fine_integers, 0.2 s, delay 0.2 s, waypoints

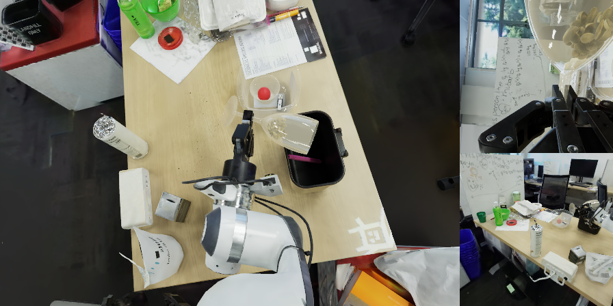R 660 -216 220, 99 -15 3, 2 -6 -100, 9. Camera 386 -284 825, 29 17 -94, 3 -99 -17
66020,-21619,22031,-11593,12672,-13790,932

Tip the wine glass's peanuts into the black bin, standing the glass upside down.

64154,-22808,27770,-7482,12990,-11282,42
